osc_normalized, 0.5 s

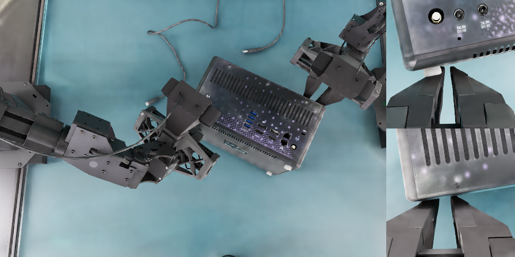R -15 -185 164, -42 36 -83, 61 79 3, 9. L -56 37 153, 40 -39 -83, -65 -76 5, 5. Camera -185 24 793, 20 2 -98, -4 -100 -3

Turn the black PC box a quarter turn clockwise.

[-0.110, 0.043, 0.084, 0.037, 0.003, -0.428, 0.74, 0.131, -0.013, 0.059, -0.016, -0.021, -0.373, 0.84]
